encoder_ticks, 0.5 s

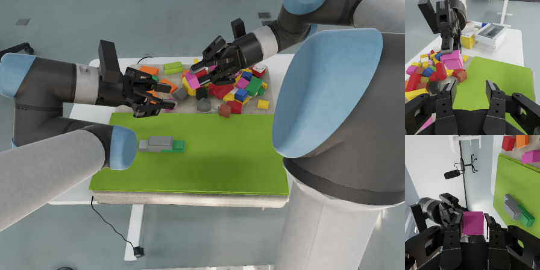R joints -188 -57 74 -43 -32 -60, 573 14 184, -36 91 -23, -5 -26 -96, 29. L joints -192 -83 126 -174 -138 40, 501 90 187, 28 -82 -50, -95 -32 -1, 44. Camera 86 -6 625, 57 2 -82, 0 -100 -3
-93,1399,2892,1563,1681,1367,29,-138,1104,3479,63,478,2507,44

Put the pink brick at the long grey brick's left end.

-108,1523,2774,2007,1657,948,0,-138,1257,3472,-468,423,2127,44
